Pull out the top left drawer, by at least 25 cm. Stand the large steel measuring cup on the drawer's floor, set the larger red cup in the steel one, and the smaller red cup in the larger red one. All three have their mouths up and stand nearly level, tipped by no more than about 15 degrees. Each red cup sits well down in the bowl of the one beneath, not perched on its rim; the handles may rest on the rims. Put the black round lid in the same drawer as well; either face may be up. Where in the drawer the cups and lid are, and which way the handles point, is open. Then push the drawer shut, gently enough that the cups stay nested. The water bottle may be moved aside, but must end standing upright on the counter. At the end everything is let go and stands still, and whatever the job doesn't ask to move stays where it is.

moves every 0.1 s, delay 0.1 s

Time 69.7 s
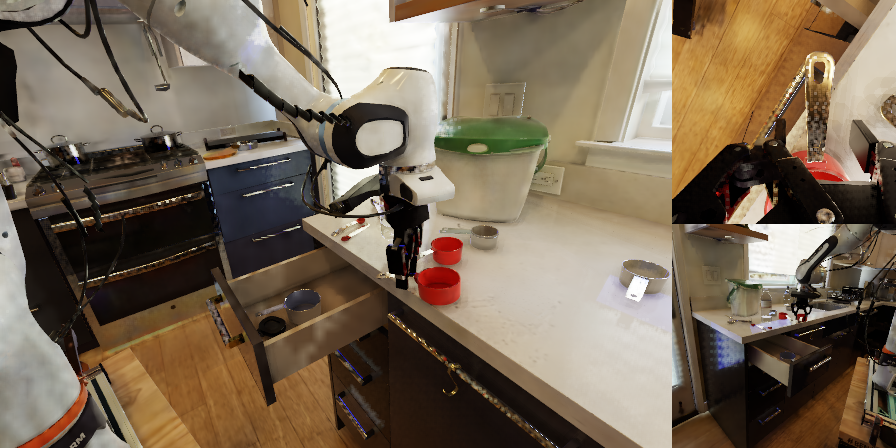C525 R522590378500600500547500588049e425469335

R500499500500499500460
R500499500500499500463
R500499500500499500473
R500499500500500500483
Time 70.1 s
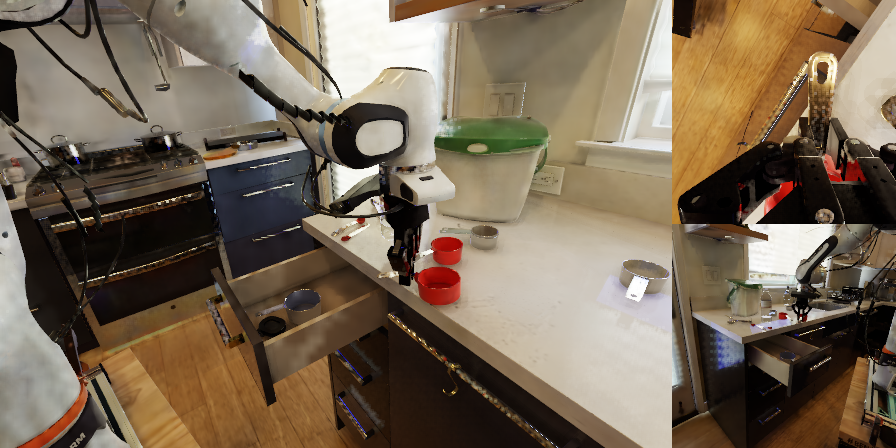C525 R522590378500600500546500589016e425469335

R500499500500500500486
R500499500500500500486
R500499500500500500486
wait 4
R500488500
R500476500
R486466508500501500490
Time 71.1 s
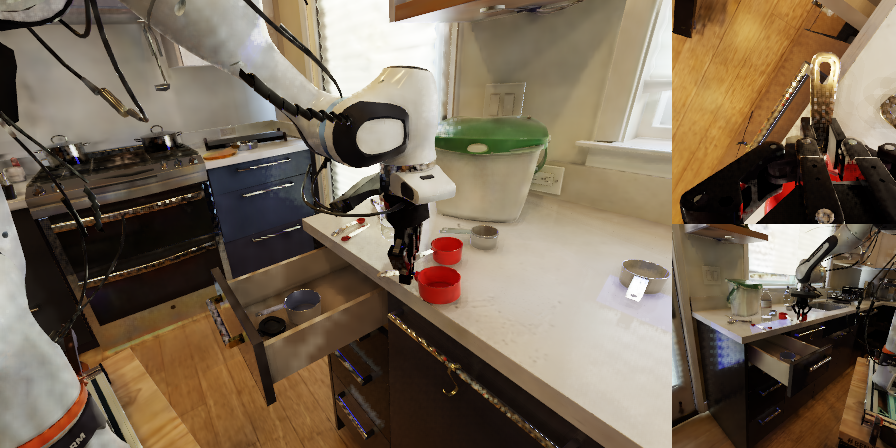C525 R522589378499600500546500589014e425469335

R472460516
R460470522499503499490
R453482526499504498490
R449494525499505498490
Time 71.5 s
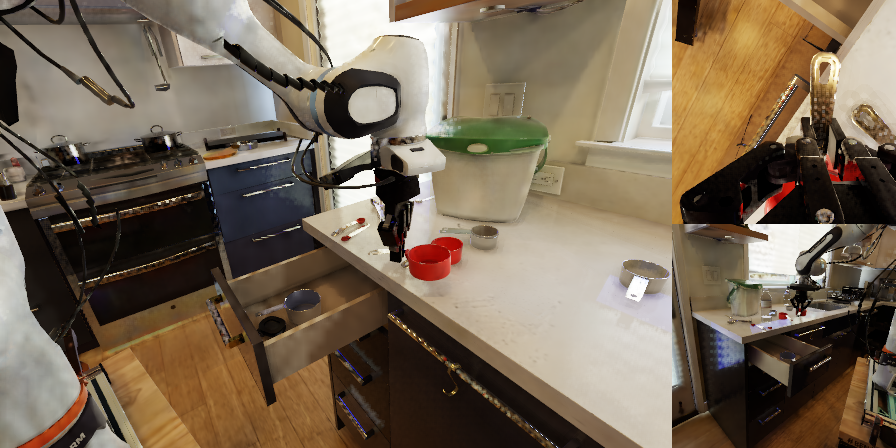C525 R517580383498600501546500589014e420466332

R460502515498504499490
R461505513499504499490
R462506513499504498490
R458506517499505498490
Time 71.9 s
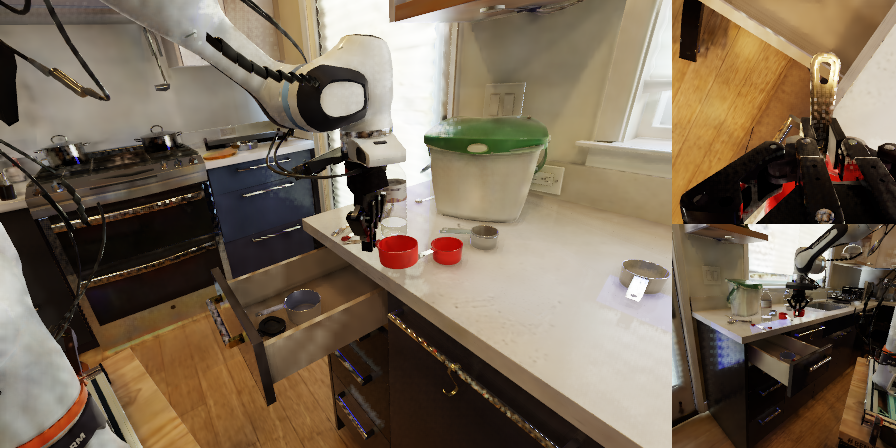C525 R505579390497600501548501588014e415465330

R466505514499504497490
R465506516500504496490
R465508517500504496490
R461510520501505496490
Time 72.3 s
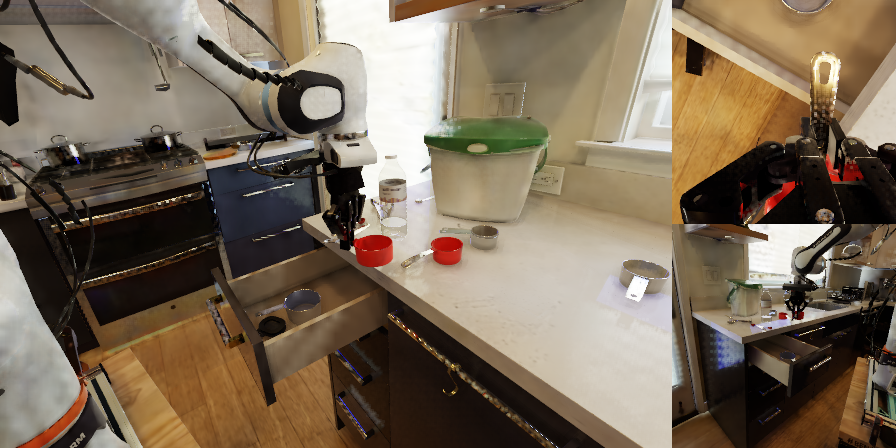C525 R495580396496600499550503587014e411464329

R469508516501504496490
R468510516501504496490
R467511517501504496490
R462513520501505496490
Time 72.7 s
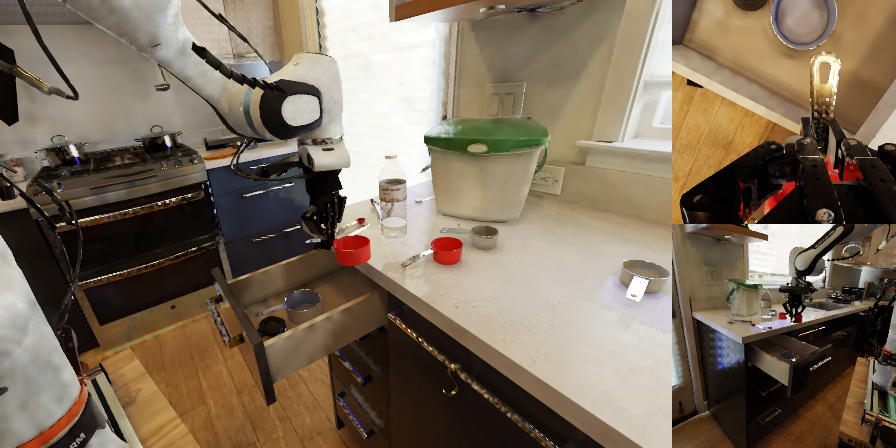C525 R485583402496600499552503585014e409463329

R469511516501504496490
R468513516501504496490
R469514516501504496490
R468515517501504496490
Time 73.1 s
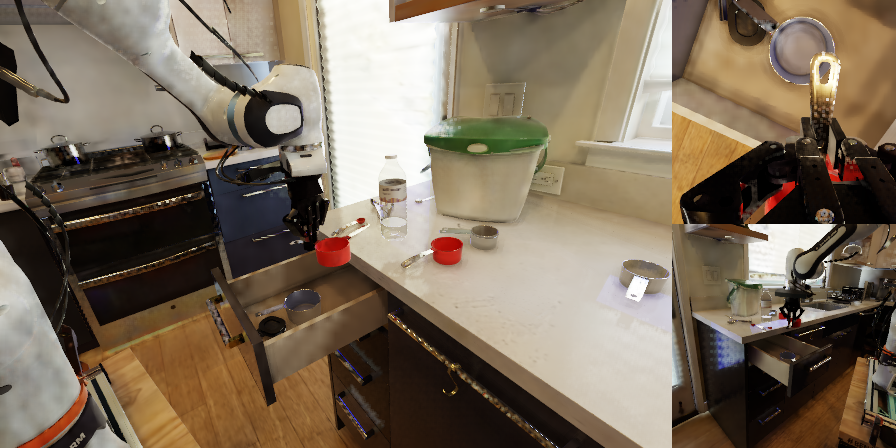C525 R475586408497600499554503584014e407463330

R471514515501504497490
R475513513501504497490
R480513511501503497490
R484512510501503497490
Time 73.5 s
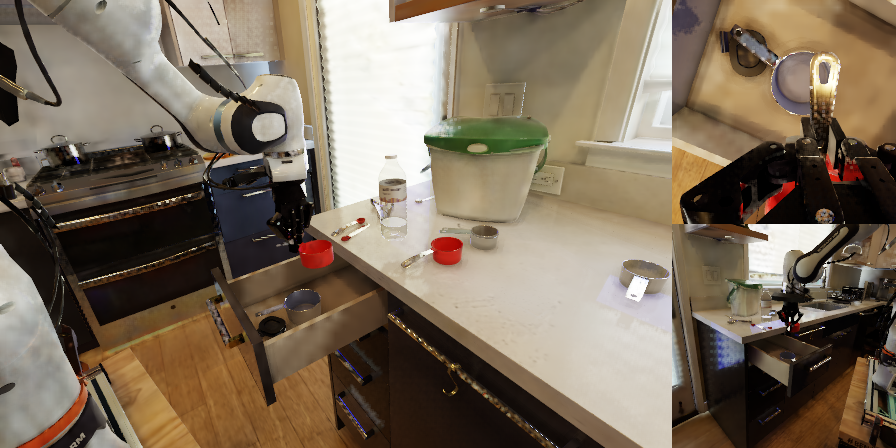C525 R466589412497600499555503583014e406463331

R487512509501503497490
R489512508501503497490
R491511508501503497490
R492511507501503497490
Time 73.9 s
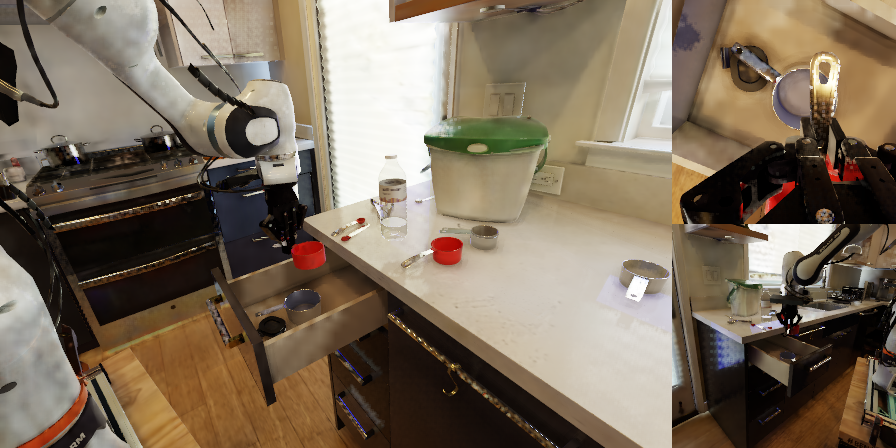C525 R462591414497600499556503583014e406463331

R492511507501503497490
R492511507501502497490
R494510506501502497490
R496508504501502497490
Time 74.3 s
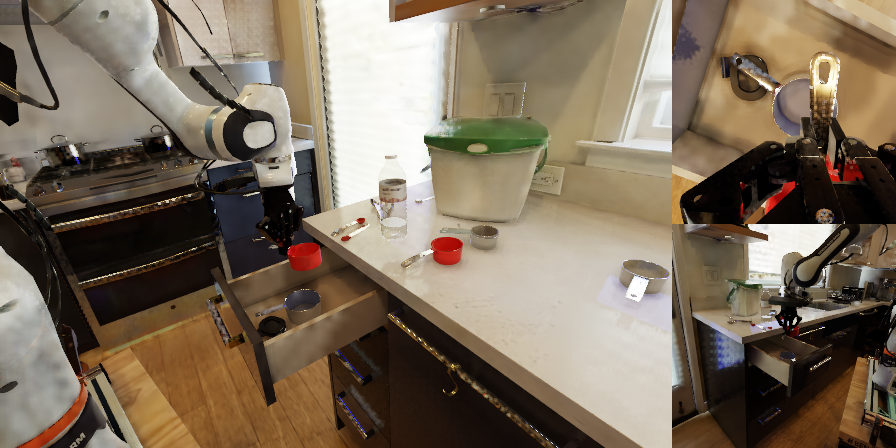C525 R460592416497600499557503582014e406464332

R498507503501502497490
R500506502502502497490
R500506502502502497490
R500506502501502497490
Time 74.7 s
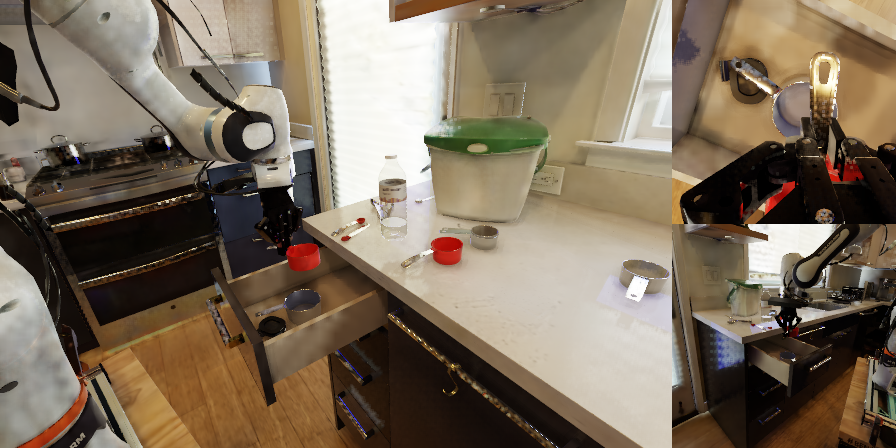C525 R460593417497600499557502582014e406464333

R499505501
R499503501
hold
hold
